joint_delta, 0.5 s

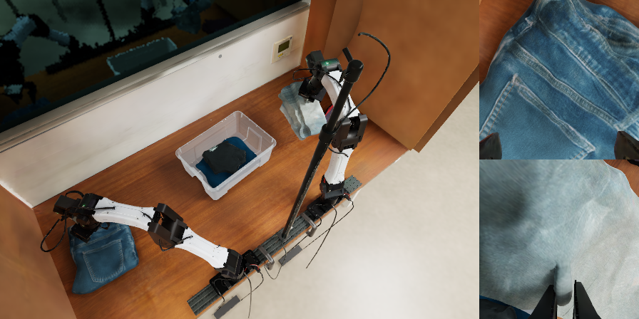R joints -22 98 114 -86 0 42, 335 -385 300, 30 -11 -95, -87 -45 -22, 9. L joints 40 133 133 -67 1 13, 413 603 170, 29 25 -92, 47 -88 -9, 69. Camera -261 422 1248, 45 -34 -82, -60 -80 0

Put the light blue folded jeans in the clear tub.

R500461528496501501491 L500517516517496518501
